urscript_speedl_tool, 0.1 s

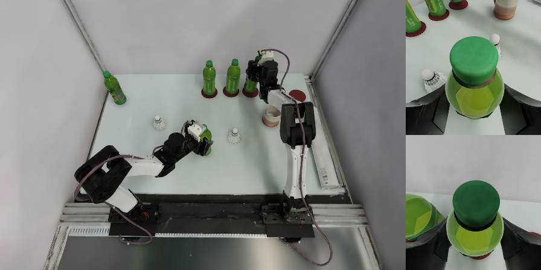R 236 789 839, -14 20 97, 99 4 13, 66. L -10 823 476, 68 22 70, 71 0 -70, 66. Camera 939, -2 86 51, 100 2 0

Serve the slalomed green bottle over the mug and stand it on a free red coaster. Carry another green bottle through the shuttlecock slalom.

speedl(in_tool([-0.039, -0.002, 0.007, 0.00, 0.00, 0.00]), a=5) # right
rq_move(182) # right
speedl(in_tool([0.000, 0.000, 0.000, 0.00, 0.00, 0.00]), a=5) # left
rq_move(182) # left
